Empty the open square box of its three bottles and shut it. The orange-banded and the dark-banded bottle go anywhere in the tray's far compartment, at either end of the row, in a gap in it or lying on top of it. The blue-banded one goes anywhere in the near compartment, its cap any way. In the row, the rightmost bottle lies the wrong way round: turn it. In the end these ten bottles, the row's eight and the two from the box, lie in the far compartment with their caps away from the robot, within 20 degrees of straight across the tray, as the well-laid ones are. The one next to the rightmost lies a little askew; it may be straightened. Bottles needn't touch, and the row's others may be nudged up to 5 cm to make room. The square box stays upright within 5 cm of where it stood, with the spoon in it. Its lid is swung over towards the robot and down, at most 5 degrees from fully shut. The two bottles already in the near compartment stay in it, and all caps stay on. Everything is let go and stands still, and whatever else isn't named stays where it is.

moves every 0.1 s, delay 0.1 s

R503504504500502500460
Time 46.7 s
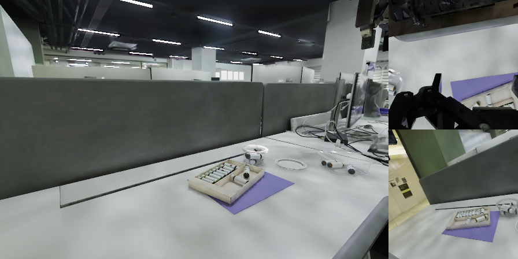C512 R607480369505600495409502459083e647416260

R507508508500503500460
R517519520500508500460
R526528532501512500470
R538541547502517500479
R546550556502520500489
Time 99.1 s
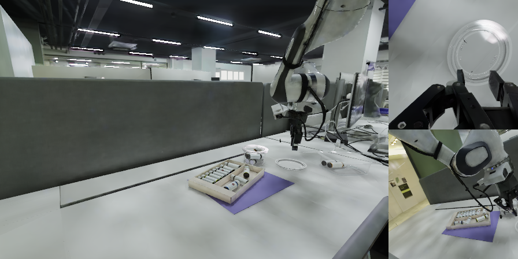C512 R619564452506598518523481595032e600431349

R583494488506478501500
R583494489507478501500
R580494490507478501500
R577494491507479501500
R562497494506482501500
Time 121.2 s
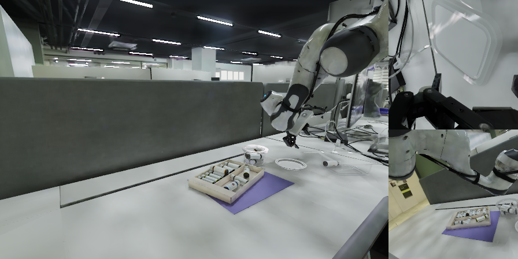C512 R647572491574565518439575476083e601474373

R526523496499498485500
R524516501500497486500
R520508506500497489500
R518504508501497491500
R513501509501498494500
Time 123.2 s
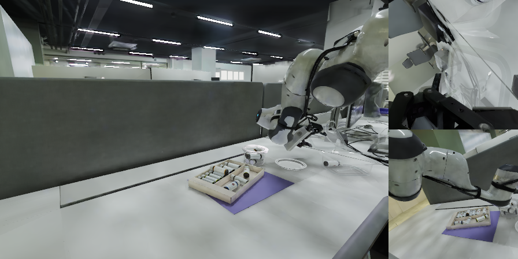C512 R657563481591542501466572561083e593483370

R491492473536528523500
R489493469538529523500
R485497466539528517500
R481501463539528512500
R483503470527520507500
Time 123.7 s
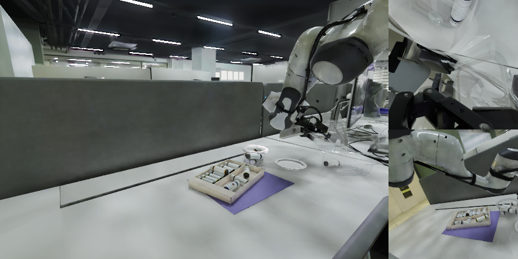C512 R655560473579561495486525596083e591471367

R487504479516512505500
R493504488509505504500
R498502495505502504500
R499501498504501504500
R498501499503500504500
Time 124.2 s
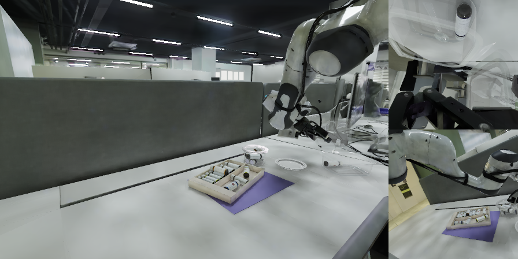C512 R653561469578562495493516599083e587467364

R497500499502500504500
R496499499
R497500499
R498500500
hold
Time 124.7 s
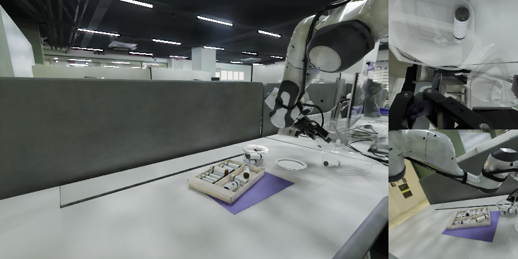C512 R652561468576565496493514599083e586466364

hold
hold
hold
R495501502
R488501502
R475501503500500501500
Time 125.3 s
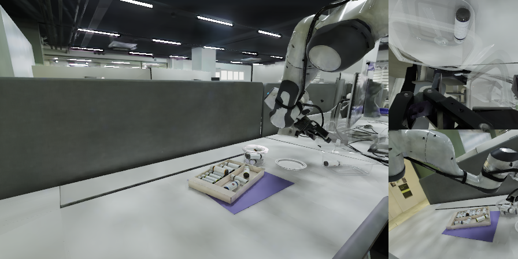C512 R652561468576565496493514599083e586465363

R464502503500500502500
R463503490499502517500
R468503475497505532500
R476501461497508548500
R482497454499509558500
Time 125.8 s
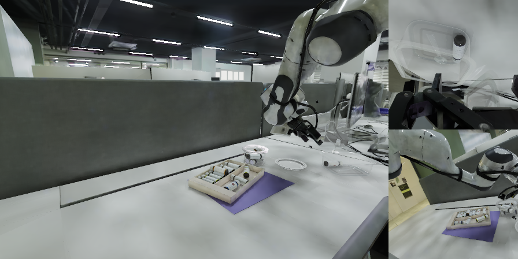C512 R640564465560579494492514599083e590458361

R492495455507507560500
R498495457515506557500
R516498468525502539460
R530503478531500523460
R534506485531499510460
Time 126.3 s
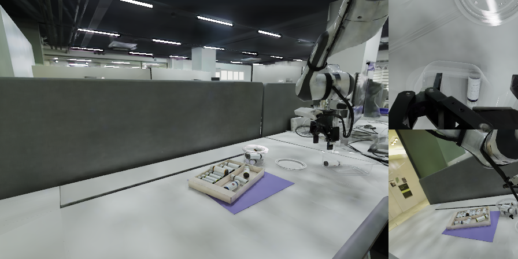C512 R646565456502599512495488599070e614435358

R531509489528499504462
R524507493521500502471
R518503497515500501481
R512499500510500502491
R506497503507499502500
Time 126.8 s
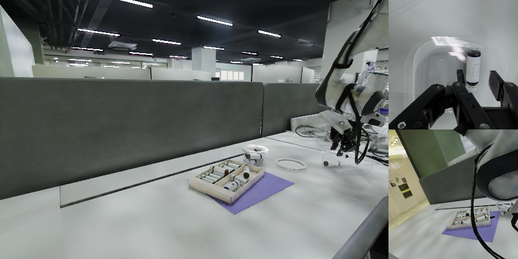C512 R657569452499592539496461592032e632430356

R501498504504499502500
R498499504
R497500503
R496500503
R497500503
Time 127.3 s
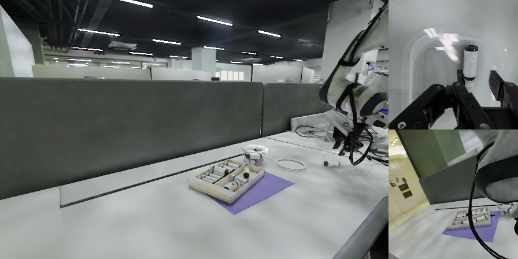C512 R657568453499591542495458591032e637430355

R499500502
hold
hold
hold
R499500502
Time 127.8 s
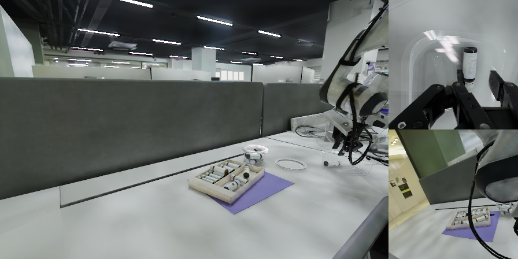C512 R657568453498591542496458591032e637431355

R499500502
R499500502
R499501502
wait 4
R500507505
R501512509
R501521513
R501529515
R500534516
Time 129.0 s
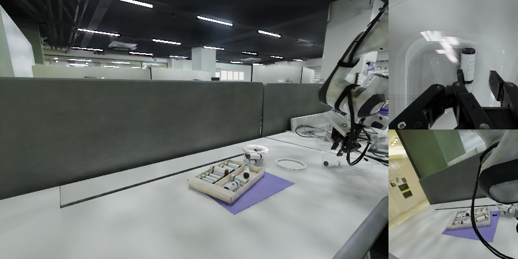C512 R657571455497591542496458591032e638433358

R501535517
R503531516
R505527516
R505521514
R505517512
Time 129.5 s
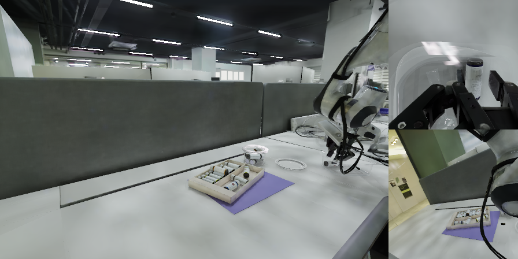C512 R656582459496591541496459591032e639441363

R504512510
R504509508
R503506505
R503504502
R503503500
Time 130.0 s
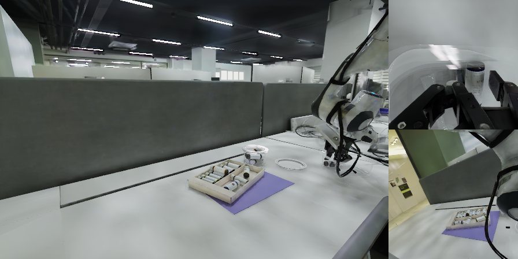C512 R656585461496591541496459591032e640445366

R503502499
R503501498
R503501497
R502501497
R502501497
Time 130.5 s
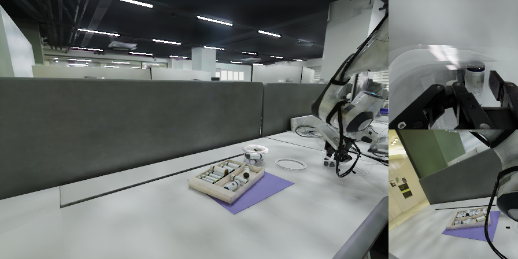C512 R656585461496591542496458591032e641445366

R502502497
R502502497
R502502497
R502502496
R502501497
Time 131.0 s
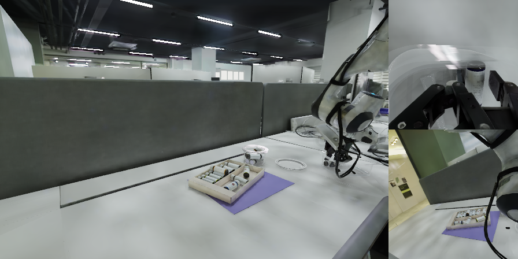C512 R656585461497591542496458591032e641445366

R501500498
hold
hold
hold
R500499500500499500468
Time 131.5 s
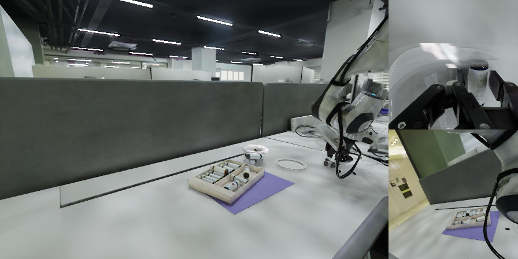C512 R657585461498591542496458591032e642446366

R500499500500499500468
R500499499500499500470
R500500499500500500478
R500500499500500500478
R500500499500500500478
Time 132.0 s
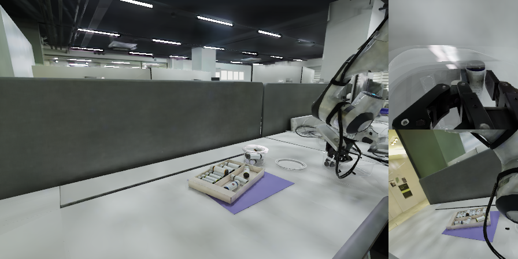C512 R657585461498591542495458591023e642445366

hold
hold
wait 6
R500494495
R499488491
R500471484498500500490
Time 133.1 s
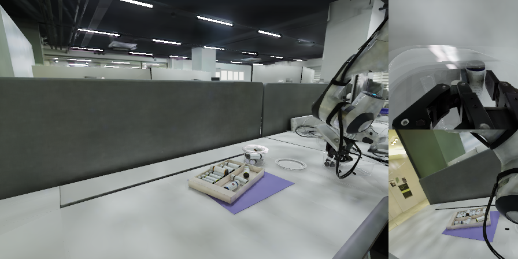C512 R657585459498591542495458591022e640442364

R500454480496500500490
R497446481490499500490
R493445483486499501490
R488438481478499501490
R468447483477489499490
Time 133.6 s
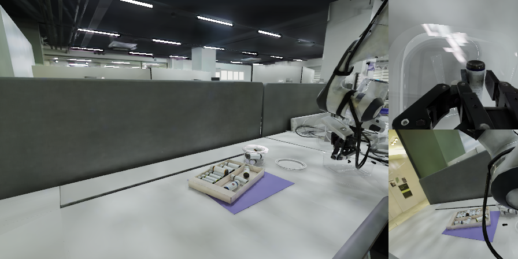C512 R658571454498595530491470595023e631434359

R452456487478478497490
R435475498485468497490
R427490508491462498490
R424499512494458498490
R422502512496456499490
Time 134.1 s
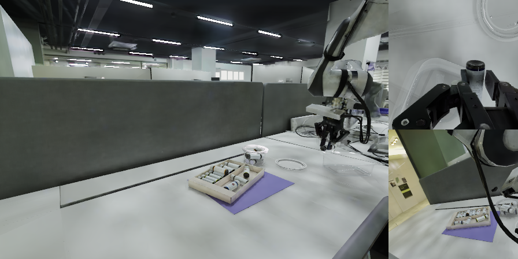C512 R633563451495599510449489585022e618428352

R422501506497457499490
R421500500497459499490
R420499492497460498490
R419498487498461498490
R419496483498461498490
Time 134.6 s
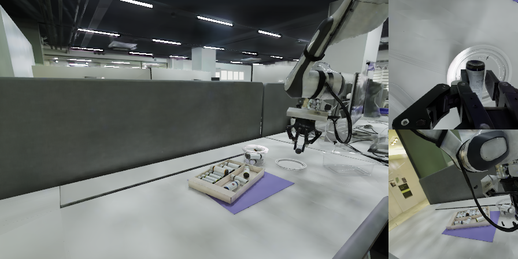C512 R606565448493600505416492553022e613428351

R419494480498461498490
R421493477498461498490
R421492476498461498490
R422492476499461498490
R422491476499461497490
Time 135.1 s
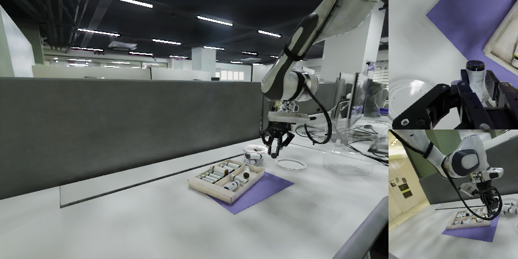C512 R575566439494600501400494507022e605428349

R422492478499461497490
R421492479499462497490
R420493481500462497490
R420496483500462497490
R421499484500462497490
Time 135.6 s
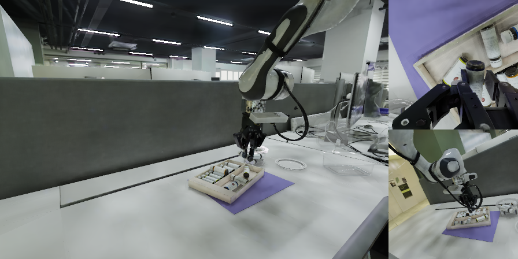C512 R546565427497600500409497458022e597429346

R422502486500463497490
R434508490500469497490
R445513494500475497490
R464517501500483497490
R477519505499489498490
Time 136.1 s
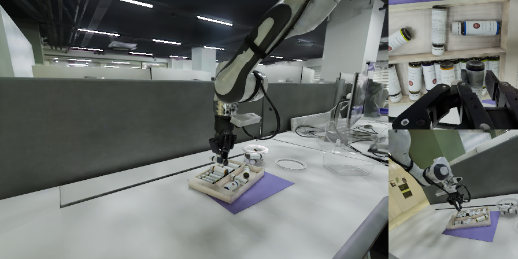C512 R523567419498600500431499428022e590434346

R487516508499494498490
R492512509499497498490
R493506509
R493501508
R494499507
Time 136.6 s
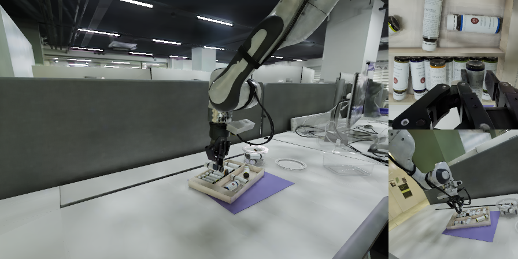C512 R521572419499600500434499425022e587438348

R494498507
R495498506
R495498506
R495499505
R496500503
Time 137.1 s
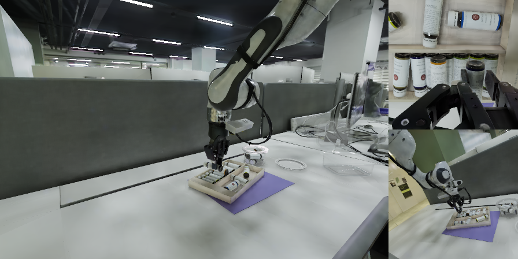C512 R520571420499600499434499424022e587439349

R498501502
hold
hold
hold
hold
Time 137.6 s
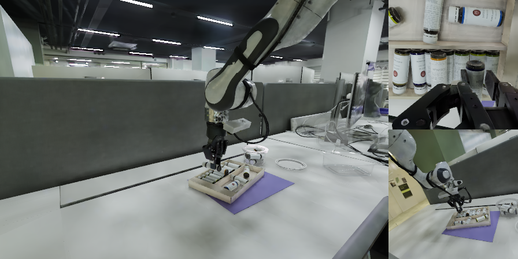C512 R519572421501600500435500424022e586440349

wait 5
R499503500
R498508501
R498513501
R498518502
R497518503
R496517504
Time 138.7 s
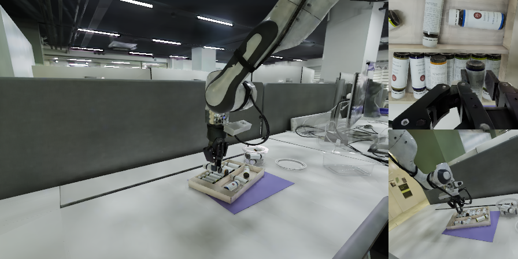C512 R520575420501600498435500424022e585441349

R495514505
R495511506502500502490
R495508505502500502490
R496506505503500502490
R496505504503500502490
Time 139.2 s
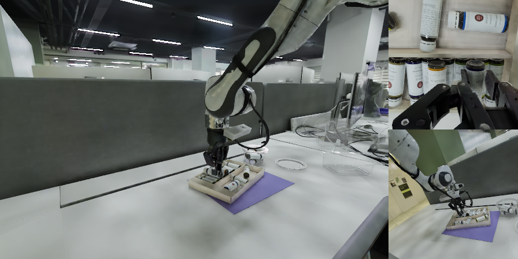C512 R520578420502600497435499424022e585443350

R497504504503500502490
R498504503503500502490
R498504502503501502490
R499504502502501502490
R499504501502500502490
R499504501502500502490
R499504501502500502490
R499504501502500502490
R499504501
R499503501
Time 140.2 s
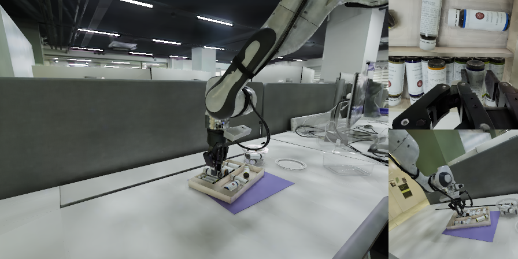C512 R520578420501600499435500424022e585443350

hold
hold
hold
hold
hold
R500499500500501500514
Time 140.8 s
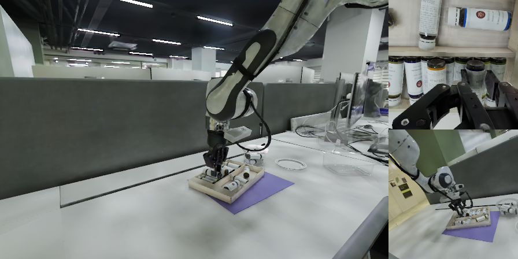C512 R520579421500600500435500424022e585443351

R500499500500501500510
R500499500500500500510
hold
hold
hold
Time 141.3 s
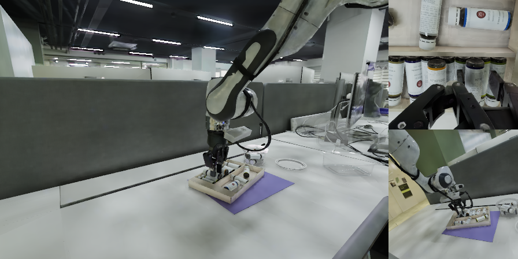C512 R520578421500600500435500424032e585442350

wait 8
R501493499
R502486497
R503469498500495500540
R505453497499489500540
R527451505494481496540
R550453512490475493539
R575467523486475490530
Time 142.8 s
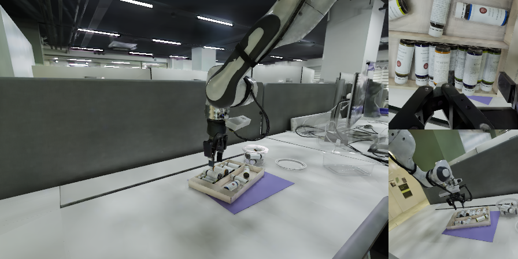C512 R526564424503600497449499414066e590438350

R588480532485476488521
R592490535484478486512
R590495536484479485500
R586497537485480484500
R585499540486480483500
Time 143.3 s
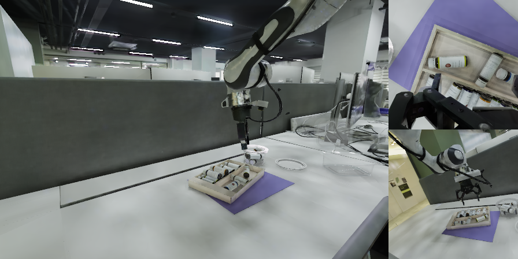C512 R558558435520597484470491405083e598437354

R585500541487480482500
R586500542488481482500
R586499543489482481500
R587498544490483481500
R587497544491483480500
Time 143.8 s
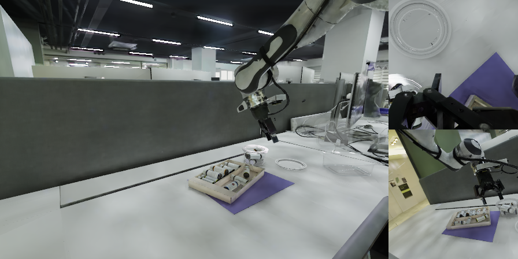C512 R595555451548586481492482402083e601447362

R588496544492483480500
R588496543494484480500
R587496542495485480500
R578496538496487482500
R568497535498488484500
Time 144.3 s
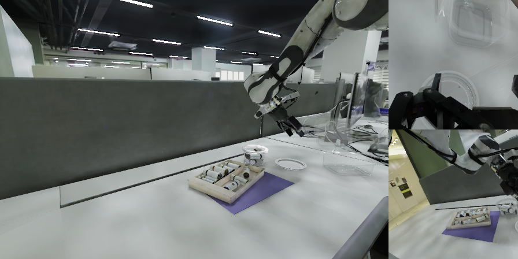C512 R625553464569572487505477403083e604454367

R550499529499491488500
R536501524500492491500
R524502520500494494500
R518502517500495495500
R511503514500496497500
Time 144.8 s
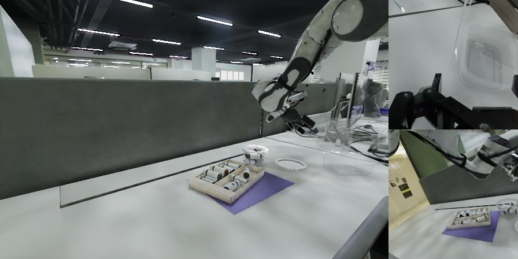C512 R639552470577563492510476403083e606457369

R507503512501497498500
R505504510
R504504509
R504504509
R504504508
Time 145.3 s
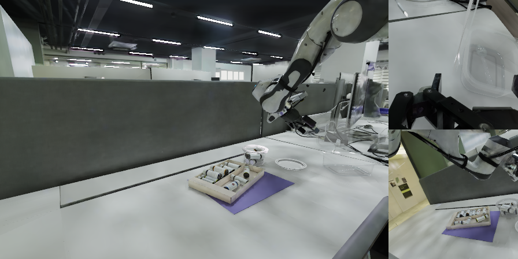C512 R640551472578562493511476404083e606458370

R503504507
R503503505
R501502504
R500500502
hold
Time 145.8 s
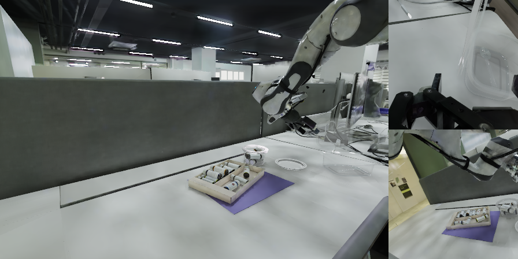C512 R641553474579562495512477403083e606459370

hold
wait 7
R505500498499500500500
R510500499498499500500
R522499499497498500500
R532499499496497501500
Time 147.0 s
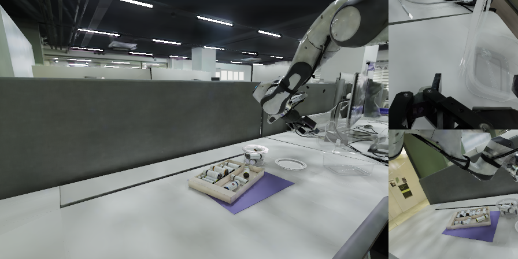C512 R643552474579561494512475404083e607460371

R537500499497497501500
R539500498498497501500
R530498496
R520496495
R507495490504502500500
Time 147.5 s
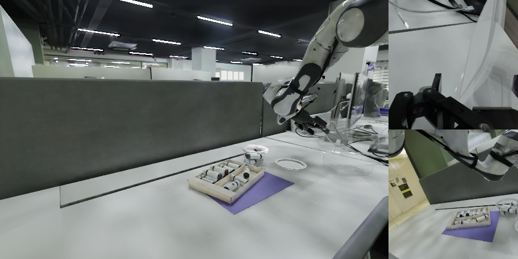C512 R656553475578562494514472405083e611458371

R499494485509505499500
R494496477518512499500
R491496469524518498500
R488498462533525497494
R485500457539530496494
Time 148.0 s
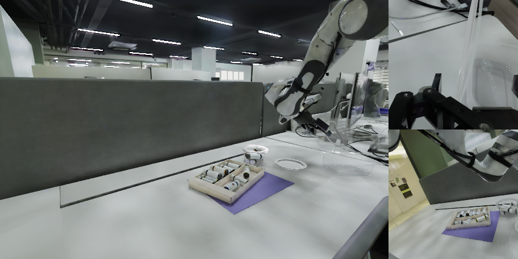C512 R654554470578562495500491400082e610454369

R486501458544533495467
R487501460546535494473
R492506459545533493468
R496511458543532492478
R502514459539528491488
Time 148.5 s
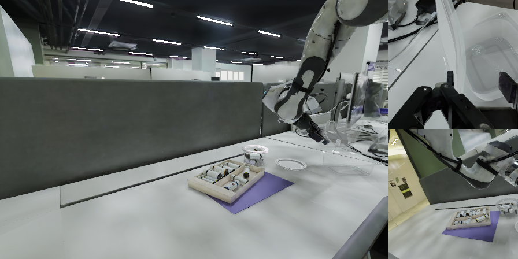C512 R649557459582557495464544418045e603449364

R507514463536525491500
R511513469534522491500
R514513475533520492500
R514514480530518493500
R512516483527516495500
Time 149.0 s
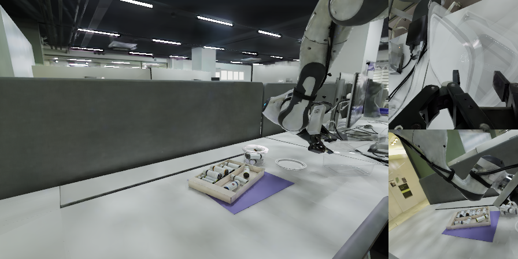C512 R651564448586551494451576457042e597449362

R509511489519511497500
R506505493512506498500
R504500496507504499500
R503497497505502499500
R503498497504502499500
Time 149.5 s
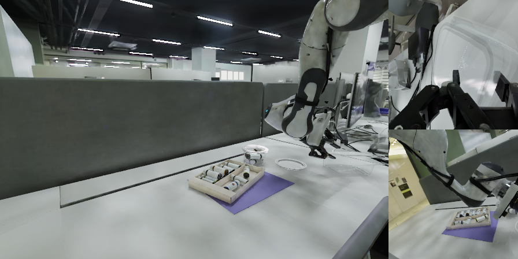C512 R652567446586551494450581468042e595451362

R504498497504502499500
R503498497503501499500
R502499497
R500500497
hold
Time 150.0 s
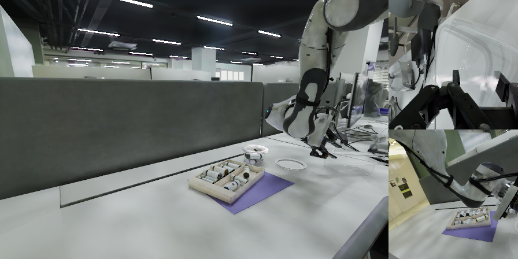C512 R653566446587549495451583471042e594450361

hold
hold
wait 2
R493500501
R486500501
R475500502
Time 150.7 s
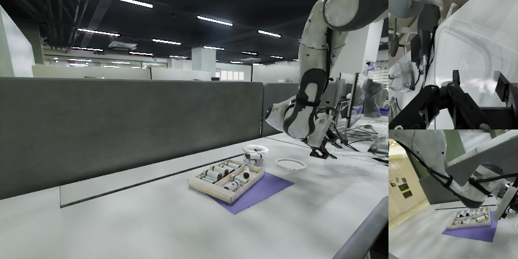C512 R652567445587550495451582472042e593450361

R467499503
R465484504499501500540
R468468503499502499540
R475453502498502499538
R481443500498502499529
